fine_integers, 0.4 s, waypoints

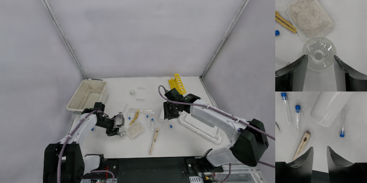R 257 -113 119, 31 18 -93, 11 -98 -16, 21. L 191 192 94, -1 -77 -64, -100 0 2, 45. Camera -76 73 802, 63 0 -77, -2 -100 -2
25688,-11306,11876,-29253,-1231,-4837,2094,19137,19204,9409,17032,-16786,7757,4457

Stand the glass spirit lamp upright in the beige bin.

27192,381,5556,-30760,-722,-5808,2114,19663,19220,9190,17010,-16957,7982,4402
